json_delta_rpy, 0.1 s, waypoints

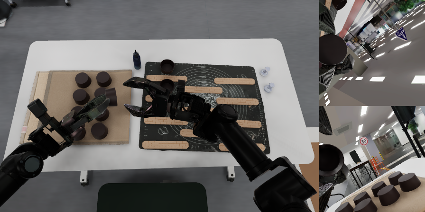R 467 107 182, 25 96 -9, -49 4 -87, 84. L 452 145 189, 55 -81 19, -63 -25 74, 57. Camera 152 -1 854, 38 -3 -93, -2 -100 2

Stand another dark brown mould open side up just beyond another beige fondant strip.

{"right": {"position": {"x": -0.4, "y": 3.2, "z": -0.2}, "rotation": {"roll": -0.2, "pitch": -0.2, "yaw": 0.2}, "grip": 0.89}, "left": {"position": {"x": 1.0, "y": -2.7, "z": 0.7}, "rotation": {"roll": 0.3, "pitch": -0.1, "yaw": 0.0}, "grip": 0.51}}
